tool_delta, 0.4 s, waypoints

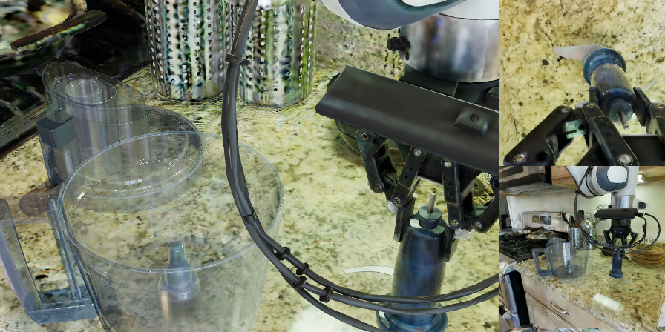R 150 428 481, 0 100 -3, -81 2 58, 39. Camera 573, 0 59 80, 100 0 0

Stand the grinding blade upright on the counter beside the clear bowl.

R501500532498497501461
